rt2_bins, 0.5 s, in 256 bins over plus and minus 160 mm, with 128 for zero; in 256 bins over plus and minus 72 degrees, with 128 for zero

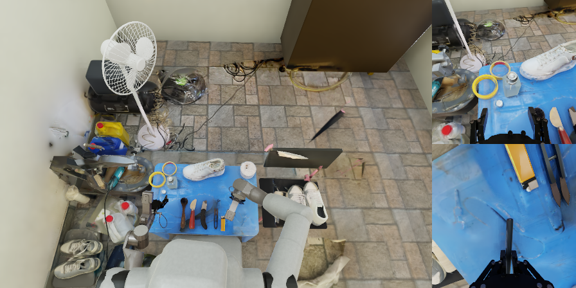R 382 -181 35, -1 -1 -100, 45 89 -1, 10. L 366 240 194, 81 -11 -58, -12 -99 1, 70. Camera 70 -48 1410, 45 -1 -89, 1 -100 1

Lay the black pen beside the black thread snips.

0 128 128 144 128 128 128 255 128 128 128 128 128 128 0
